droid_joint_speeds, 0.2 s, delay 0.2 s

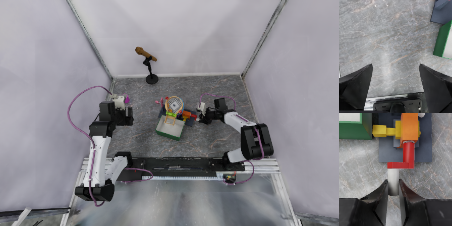R joints 10 83 41 -17 -42 -50, 284 -157 76, 26 73 -64, 95 -32 3, 18. L joints 0 46 59 -57 3 4, 216 293 238, 71 -7 -70, -10 -100 0, 77. Camera -173 0 971, 50 5 -87, 1 -100 -5

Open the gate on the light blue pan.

[0.02, 0.05, -0.08, 0.14, 0.04, 0.01, 1.00, 0.00, 0.00, 0.00, 0.00, 0.00, 0.00, 0.08]
